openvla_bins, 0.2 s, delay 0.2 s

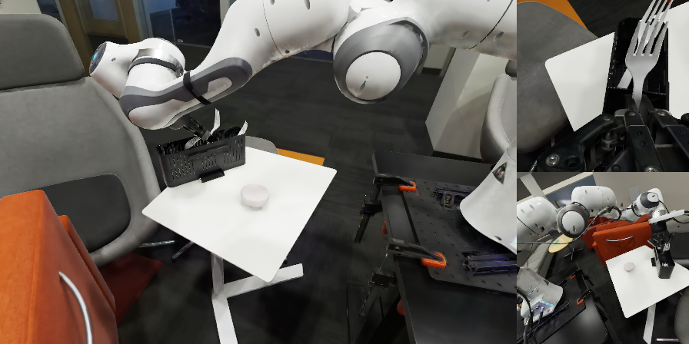R -145 -102 824, 48 34 81, 65 48 -59, 9. Camera 536, 3 -80 -60

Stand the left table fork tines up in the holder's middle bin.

130 127 128 128 129 127 7
